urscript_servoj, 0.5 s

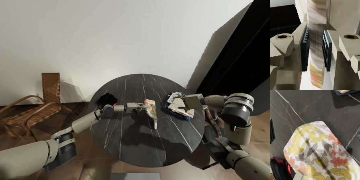R joints 160 -85 62 108 30 -111 -73, 567 -320 212, 62 29 -73, -62 -37 -69, 75. L joints -137 -104 146 -64 -60 28 137, 583 -99 136, 27 -92 -28, 4 31 -95, 11. Base. Camera 167 -1 650, 79 0 -62, 0 -100 0
servoj([2.7997, -1.4812, 1.0906, 1.8814, 0.5246, -1.9387, -1.2794]) # right
rq_move(2) # right
servoj([-2.3939, -1.8147, 2.5481, -1.1189, -1.0474, 0.4900, 2.3859]) # left
rq_move(219) # left
set_base([0.000, 0.000, 0.0000])

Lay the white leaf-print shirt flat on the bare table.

rq_move(0) # right
servoj([-2.3808, -1.7701, 2.5333, -1.1574, -1.0808, 0.5068, 2.4175]) # left
rq_move(255) # left
set_base([0.000, 0.000, 0.0002])
